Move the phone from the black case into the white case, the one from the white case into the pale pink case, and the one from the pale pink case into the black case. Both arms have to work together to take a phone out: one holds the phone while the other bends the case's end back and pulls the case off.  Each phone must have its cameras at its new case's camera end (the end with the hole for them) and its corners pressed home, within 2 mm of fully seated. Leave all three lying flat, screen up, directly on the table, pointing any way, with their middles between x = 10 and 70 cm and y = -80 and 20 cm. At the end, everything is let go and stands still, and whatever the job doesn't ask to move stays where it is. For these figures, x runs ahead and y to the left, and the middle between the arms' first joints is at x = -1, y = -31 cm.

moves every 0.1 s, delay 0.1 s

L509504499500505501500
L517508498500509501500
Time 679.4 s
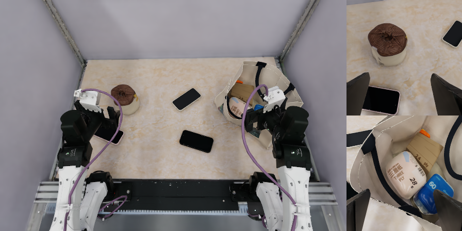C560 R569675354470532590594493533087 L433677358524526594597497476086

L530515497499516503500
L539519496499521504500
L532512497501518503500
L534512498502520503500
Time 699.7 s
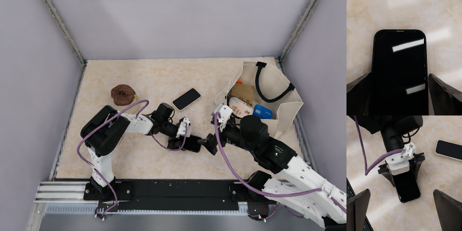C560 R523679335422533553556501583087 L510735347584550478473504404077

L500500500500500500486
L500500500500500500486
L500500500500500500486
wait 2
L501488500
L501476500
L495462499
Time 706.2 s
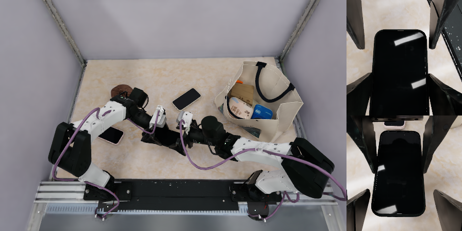C560 R493703340409529529532505595087 L486707341582549470467497405075

R493488501501501504500
R493489501501501503500
R494490500501501503500
R494491500
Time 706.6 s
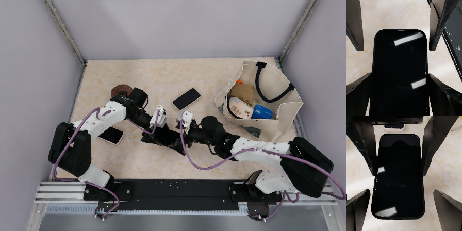C560 R492703340408527529532505595087 L486707341582549470467497405075

R495491501
R497492503
R498493503
R498494503
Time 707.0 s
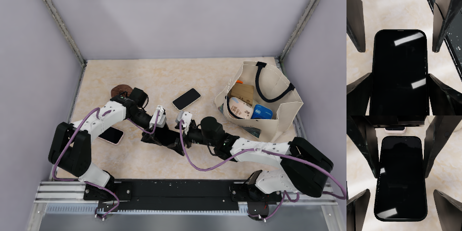C560 R491702340408526530533506594087 L486707341582549470467497405075

R498495502
R499497501
hold
hold
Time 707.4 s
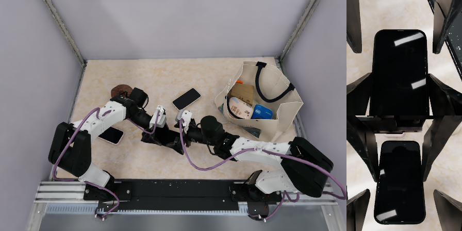C560 R491700341408525531533505594087 L486707341582549470468497405075

hold
R500504498499500500487
R499506497499500500487
R499508496500500500491
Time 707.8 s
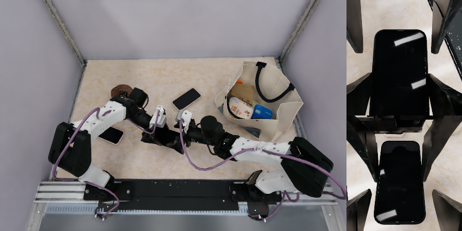C560 R490700341408525531533505594079 L486707341582549470468497405075

R500509496
R502509497
R503509497
R504511497
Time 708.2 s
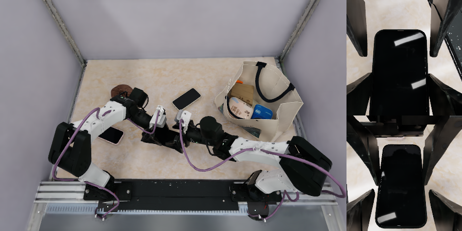C560 R489700341408523531533505594074 L486707341582549470468497405075

R504511497498500497500
R504511496498500497500
R504511496498500497500
R504511496498500497500
R503509497
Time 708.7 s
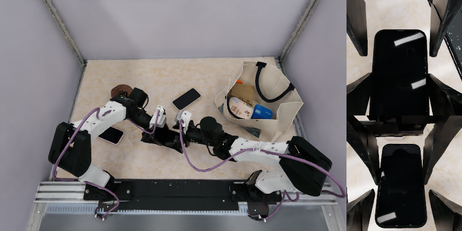C560 R490700340408523531533505594074 L486707341582549470468497405075

R502505498
R501503499
R501503499
R501503499
R501503499
